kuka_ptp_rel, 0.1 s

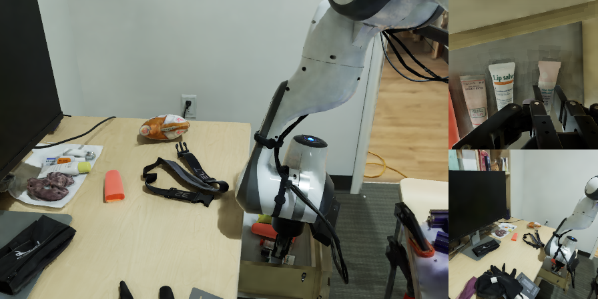R joints -50 71 17 -116 41 195 -76, 368 -272 -179, 12 2 -99, 15 99 3, 17. Camera 315 563 631, 18 -84 -51, -98 -21 0

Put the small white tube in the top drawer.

PTP_REL {A1 0.06, A2 0.45, A3 0.00, A4 0.50, A5 0.03, A6 0.00, A7 0.11}
GRIP(0.2)
